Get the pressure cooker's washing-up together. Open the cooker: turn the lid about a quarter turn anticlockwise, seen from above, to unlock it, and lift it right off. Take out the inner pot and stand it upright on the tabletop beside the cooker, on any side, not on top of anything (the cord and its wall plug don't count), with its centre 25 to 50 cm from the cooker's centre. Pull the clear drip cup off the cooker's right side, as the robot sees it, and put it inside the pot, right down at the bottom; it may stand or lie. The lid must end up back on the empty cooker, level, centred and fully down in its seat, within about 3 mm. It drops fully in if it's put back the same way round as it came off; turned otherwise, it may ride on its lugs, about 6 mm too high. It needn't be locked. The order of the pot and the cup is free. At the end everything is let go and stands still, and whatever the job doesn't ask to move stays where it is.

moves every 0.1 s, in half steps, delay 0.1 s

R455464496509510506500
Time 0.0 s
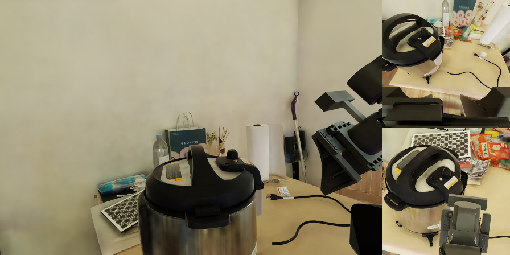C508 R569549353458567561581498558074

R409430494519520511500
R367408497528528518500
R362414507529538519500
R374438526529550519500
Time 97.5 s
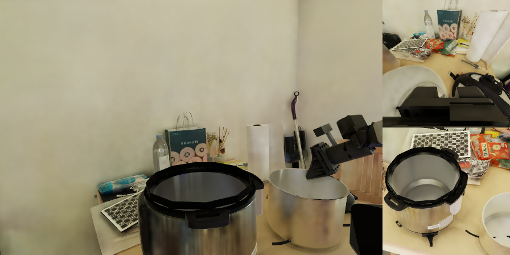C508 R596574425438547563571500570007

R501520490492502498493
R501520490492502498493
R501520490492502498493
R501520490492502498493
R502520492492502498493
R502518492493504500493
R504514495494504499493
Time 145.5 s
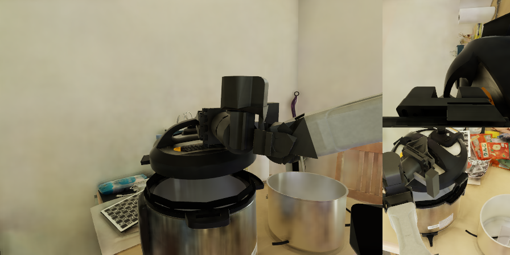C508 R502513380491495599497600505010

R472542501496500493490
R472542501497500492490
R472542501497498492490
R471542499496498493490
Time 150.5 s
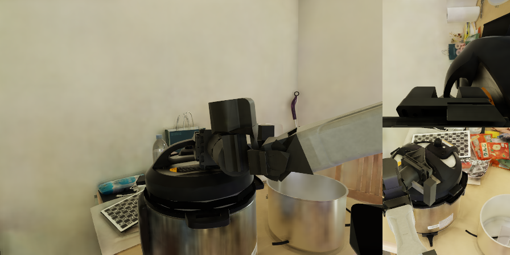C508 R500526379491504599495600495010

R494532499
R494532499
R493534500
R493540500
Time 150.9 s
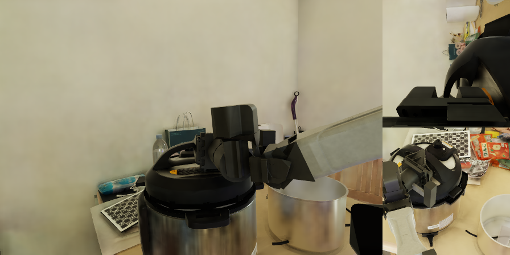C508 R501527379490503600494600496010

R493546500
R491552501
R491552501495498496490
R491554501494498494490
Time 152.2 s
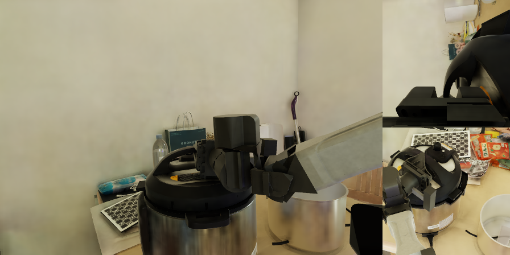C508 R501530378491502600491600498010

R494524506496500490490
R494524506497500492490
R494522506497500492490
R494522506497500492490
R494522506497500492490
R494522506497500492490
R494522506497500492490
R494522506497500492490
R494522506497500492490
R494522506497500492490
R494522506497500492490
R494522506497500492490
R497516502495500489518
R497510499494500487518
R500510500495500484517
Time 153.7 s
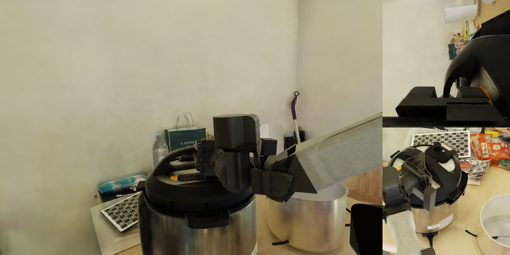C508 R500530378490501600489599498020

R502516499494500475500
R503522498493502474500
R503520498494502475500
R505520497496502474500
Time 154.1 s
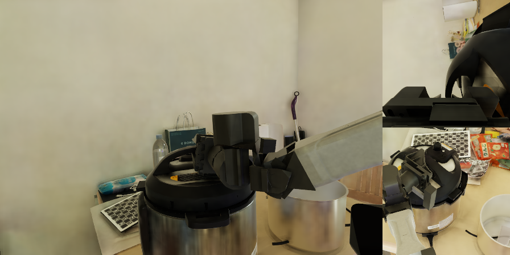C508 R500529378489502599487599497028

R505520497496502474500
R505520497496502474500
R506518498495502477500
R508514490495502482500
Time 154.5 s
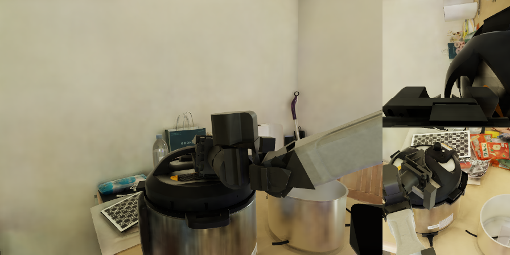C508 R500530378489503599492600496028

R507506481497502488500
R509496461497502492500
R514494444497502492500
R514492422497500492509
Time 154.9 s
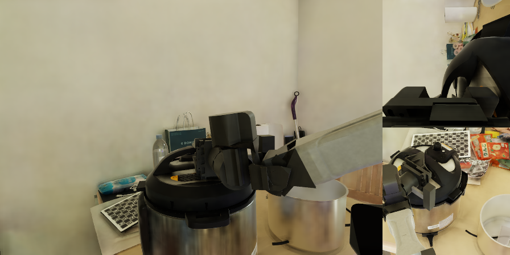C508 R500532377490506599498600494028

R515492412496498493509
R517484411494496490505
R521480418492494491500
R522482434490494492500
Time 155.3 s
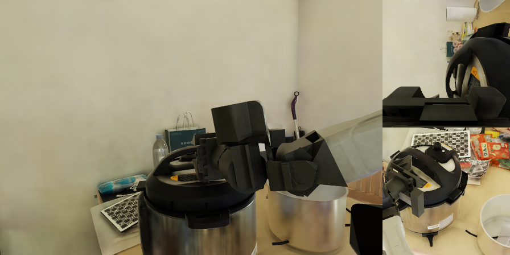C508 R500528364486507599503600493038

R525472420489492490500
R524464404485490488500
R517474423489492490500
R515478453493498497500
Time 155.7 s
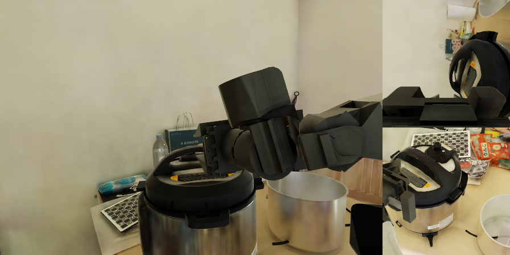C508 R501522351480513597508599488038

R517496486
R517510504498506497500
R512508504
R509502504
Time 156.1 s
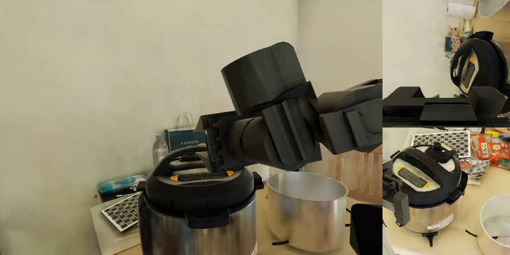C508 R502520346479515596510599487038

R509500504
R507500503
R506500501
R503500501
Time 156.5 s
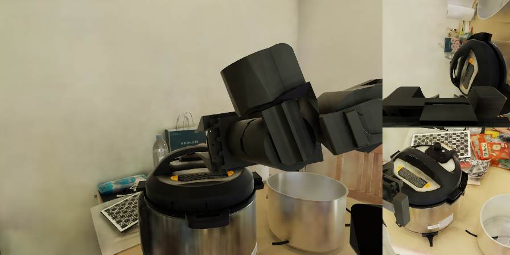C508 R503520347480515597510599486038

hold
hold
hold
hold
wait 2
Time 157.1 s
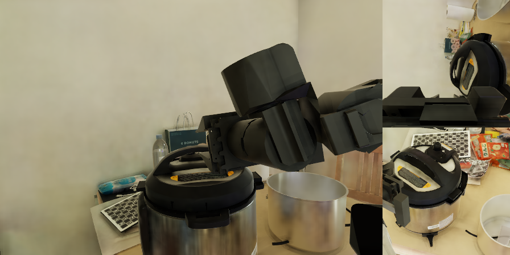C508 R503520347480515597509599486038

hold
hold
hold
hold
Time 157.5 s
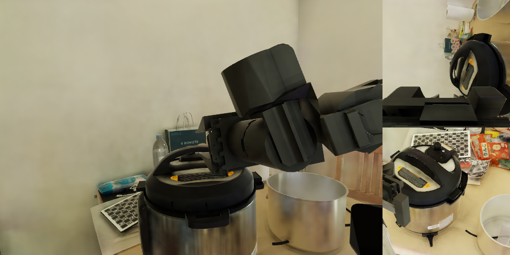C508 R503521347480515597510599486038

hold
hold
hold
hold
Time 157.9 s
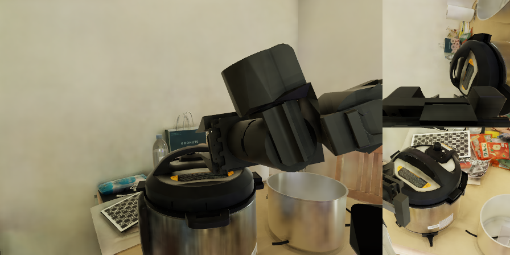C508 R503521347480515597510599486038

done
